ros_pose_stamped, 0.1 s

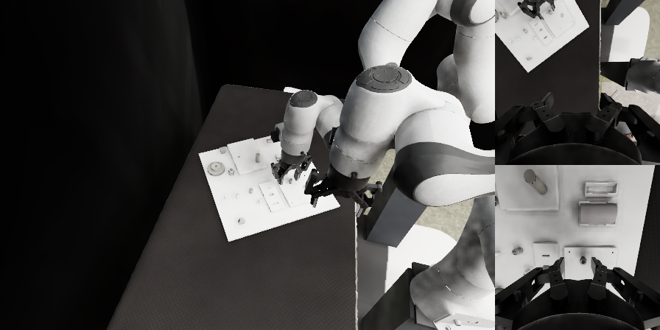R 459 -13 47, 3 1 -100, -82 -58 -3, 49. L 329 251 306, 0 -1 -100, -100 -1 0, 85. Camera 407 676 890, 18 -63 -75, -96 -27 0
right_pose: {position: {x: 0.4591, y: -0.0127, z: 0.0467}, orientation: {x: -0.888, y: 0.460, z: -0.009, w: 0.011}}
right_gripper: {position: 0.0490}
left_pose: {position: {x: 0.3289, y: 0.2510, z: 0.3055}, orientation: {x: 0.711, y: -0.703, z: 0.005, w: 0.004}}
left_gripper: {position: 0.0849}

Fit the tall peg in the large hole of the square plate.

right_pose: {position: {x: 0.4645, y: -0.0241, z: 0.0877}, orientation: {x: -0.888, y: 0.460, z: -0.006, w: 0.008}}
right_gripper: {position: 0.0541}
